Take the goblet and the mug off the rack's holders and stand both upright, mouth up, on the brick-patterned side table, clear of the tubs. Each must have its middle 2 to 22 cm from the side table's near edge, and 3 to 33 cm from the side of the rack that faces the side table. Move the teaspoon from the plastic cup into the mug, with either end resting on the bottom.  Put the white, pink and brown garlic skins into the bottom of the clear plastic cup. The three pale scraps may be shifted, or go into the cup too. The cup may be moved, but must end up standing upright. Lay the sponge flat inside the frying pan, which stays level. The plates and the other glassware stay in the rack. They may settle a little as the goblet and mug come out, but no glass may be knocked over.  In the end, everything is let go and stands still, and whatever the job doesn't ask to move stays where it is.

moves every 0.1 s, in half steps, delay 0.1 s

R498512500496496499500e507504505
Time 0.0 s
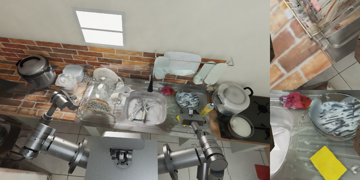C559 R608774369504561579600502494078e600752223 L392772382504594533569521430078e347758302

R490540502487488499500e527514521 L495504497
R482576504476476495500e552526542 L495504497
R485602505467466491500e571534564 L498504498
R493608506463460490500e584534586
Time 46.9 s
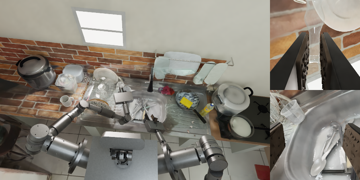C559 R538799369470534589583555508056e590750218 L476778431476495597405483475010e419733359

L504430501
L504430501
L504432501
L504432501
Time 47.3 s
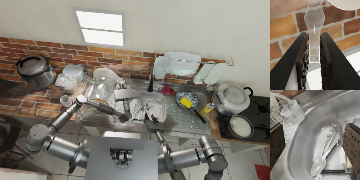C559 R538799369470534589583555508056e590750218 L478763431476495597405483476010e416726365

L504438499498500502491
L502442500497500507491
L494460499491504516491
L487476497485506524491
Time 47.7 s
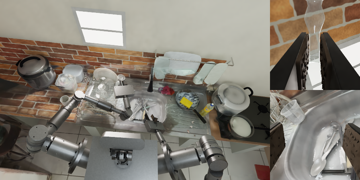C559 R538799369470534589583555508056e590750218 L478752430477497597405478477010e414720369

L483484496481506527491
L485484495482506529491
L485484497482506529491
L485484497482506529491
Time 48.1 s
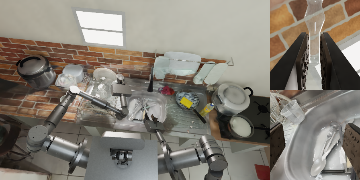C559 R538799369470534589583555508056e590750218 L475749429482507598411456487010e408712374

L485484495482506529491
L485484495480506529491
L485484495482504529491
L485484495481506527491
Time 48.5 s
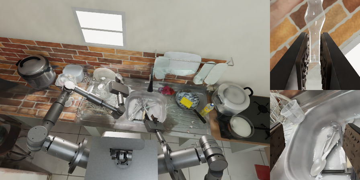C559 R538799369470534589583555508056e590750218 L472747428484518597423436499010e402705377

L485484495479506527491
L483482498482506529491
L485484495482506529491
L485484495482506529491
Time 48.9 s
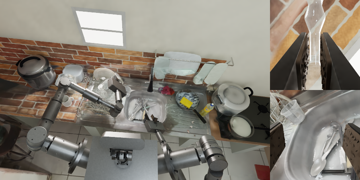C559 R538799369470534589583555508056e590750218 L469744427483530594441421515010e398697379

L491488498491504516491
L498494500
hold
hold
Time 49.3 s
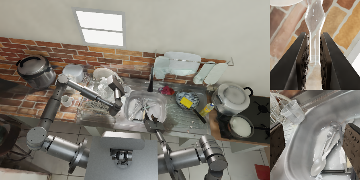C559 R538799369470534589583555508056e590750218 L468743426483533593447417520010e396693380

hold
L479500505501498504491e488494501
L423508515505494513491e460480503
L351516522508490527491e425462502
L287520520506486538491e392446495
L241522504503480540491e376438484
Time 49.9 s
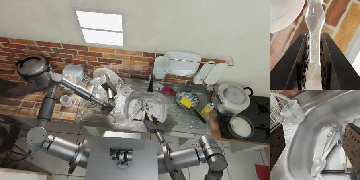C559 R538799369470534589583555508056e590750218 L439746430472525593461409513010e382686378

L217520478496474540491e369436472
L221514453492472537491e374442460
L252508434488472531491e390450455
L308502430488474521491e415462457
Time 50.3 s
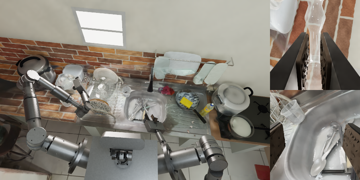C559 R538799369470534589583555508056e590750218 L381750420449520584485402514010e359675373

L387500451494484511491e449478472
L457498483499494504491e481492490
L493498497
hold
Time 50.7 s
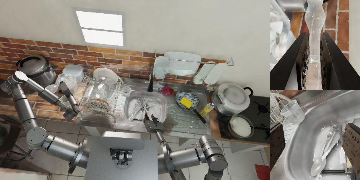C559 R538799369470534589583555508056e590750218 L367750414442519579488402515010e350672369

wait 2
L490510500497500507491e502506502
L465538498491500524491e508528508
L433570494484502547491e513558513
L408598483476508567491e517586513
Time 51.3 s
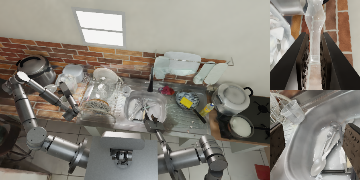C559 R538799369470534589583555508056e590750218 L362754415440514579501402519009e351676369

L397614469471514582491e520610508
L398622455467522591491e522630497
L410622444465532592491e519638484
L430618433464540590491e515640468
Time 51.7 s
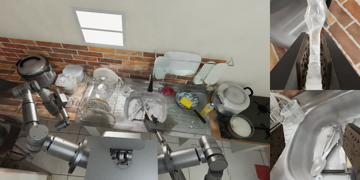C559 R538799369470534589583555508056e590750218 L341778409448496586562429533009e355699370

L455614424467546585491e512636452
L478604421473548572491e510624444
L495590423477544554491e508600445
L505570438482534539491e506572454
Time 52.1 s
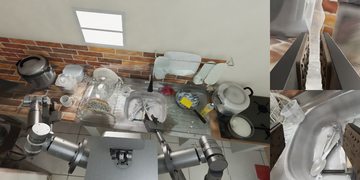C559 R538799369470534589583555508056e590750218 L332802393484495599598485515009e358726361

L507542459490522521491e504542471
L502514483497508507491e501516487
L499502496
hold
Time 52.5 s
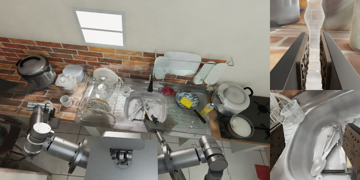C559 R538799369470534589583555508056e590750218 L334809386498500600600499502009e359735355

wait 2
L500502500
L500504500
L500504500
L500506500e525514503
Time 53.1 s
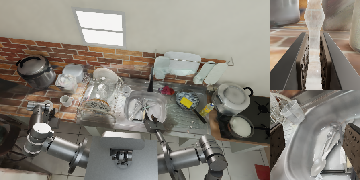C559 R538799369470534589583555508056e590750218 L334809387498499600600500502009e360736355

L500506500e531516503
L502506500
L500504502
L500506500
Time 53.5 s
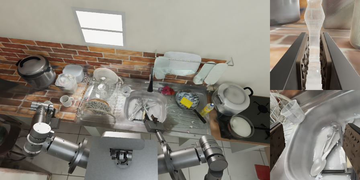C559 R538799369470534589583555508056e590750218 L334810387498500600600500502009e363738355

L500506498
L500506500e520512500
L500506500e525514501
L502506498
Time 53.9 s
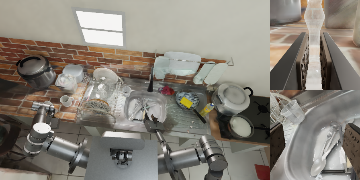C559 R538799369470534589583555508056e590750218 L333812386498500600600500502009e365739355

L502504500
L500506500
L500506500
L500506500
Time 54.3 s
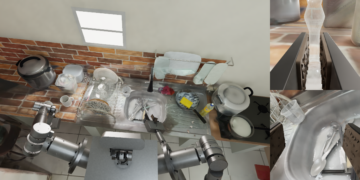C559 R538799369470534589583555508056e590750218 L334812387498499600600499502009e366740354

L500506500e514510499
L500508500e516510499
L500500500
L500500500
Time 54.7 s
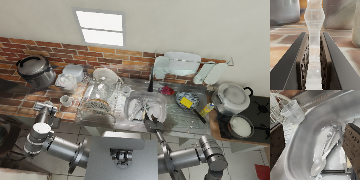C559 R538799369470534589583555508056e590750218 L333812387498498600600499502009e368741354

L500504500
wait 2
L500502500500500500540
L500502500500500500540
L500502500500500500526
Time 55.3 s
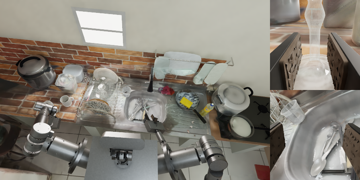C559 R538799369470534589583555508056e590750218 L333812387498498600600500502047e368741354

hold
hold
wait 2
L501492487
L501484475
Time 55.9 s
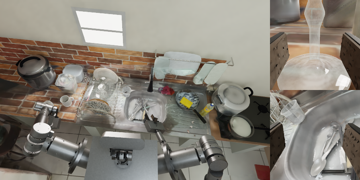C559 R538799369470534589583555508056e590750218 L334812386498498600600500502049e367741354

L500476461
L501468449
L501466451500496498500
L501468457501494494500
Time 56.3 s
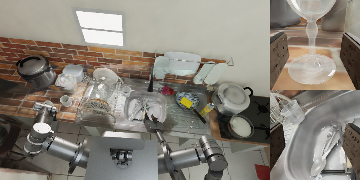C559 R538799369470534589583555508056e590750218 L334807378497499600600499503049e366740354

L507468474501486487500
L512468489500476482500
L514466497502472479500
L514466499502472479500
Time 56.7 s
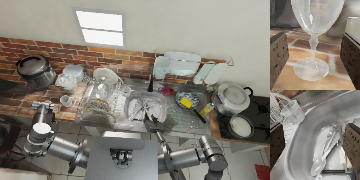C559 R538799369470534589583555508056e590750218 L336799372481500598597487519049e364734358

L514468497501472477500
L514468497501472477500
L514468497502472479500
L514468497502472479500
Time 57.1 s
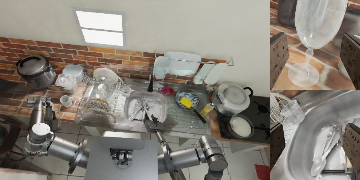C559 R538799369470534589583555508056e590750218 L338793371464504593589473536049e362726363

L514468497501472477500
L514468497501472477500
L506482499501484487500
L500494502
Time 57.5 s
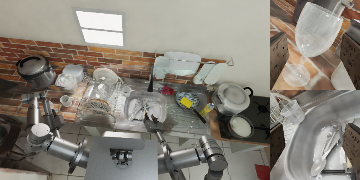C559 R538799369470534589583555508056e590750218 L342786370447511584575459552049e358717366

hold
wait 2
L516510500499502496500e508508500
L566538502500504482500e527524500
L629568498498508462500e549542499
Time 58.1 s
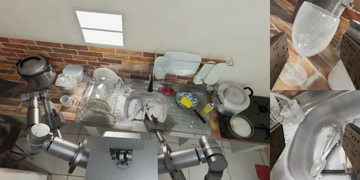C559 R538799369470534589583555508056e590750218 L345788370448512584574457552049e360717366

L688586489494510446500e571554497
L733590471490508435500e588564489
L767578449486504425500e596568481
L780554430481502424500e600568470
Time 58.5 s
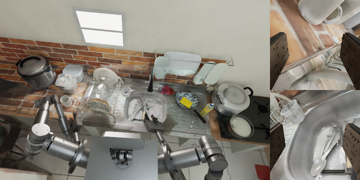C559 R538799369470534589583555508056e590750218 L395807365466540585547429552049e378730364

L773528418480500427500e596564462
L747502413479496433500e589556458
L708482420477494442500e575544461
L652476438480494457500e555530470
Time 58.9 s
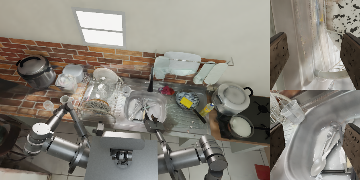C559 R538799369470534589583555508056e590750218 L443810350489562578512423563049e394741357

L588480464491496475500e534518478
L533492484496498491500e512508491
L505498497
hold
